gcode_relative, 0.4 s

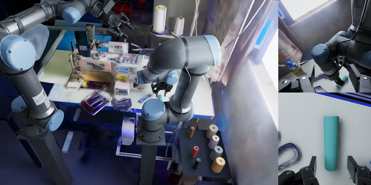R 297 -396 188, -1 -1 -100, -18 98 0, 50. L 313 -188 635, -26 -84 -48, -83 45 -34, 55. Camera -722 -267 1242, 70 1 -71, 4 -100 2

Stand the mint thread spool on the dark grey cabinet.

T1 G91 G1 X0.6 Y0.4 Z-13.8 A0.0 B0.0 C0.0 S49.4
T2 G91 G1 X0.0 Y0.0 Z0.0 A0.0 B0.0 C0.0 S54.3
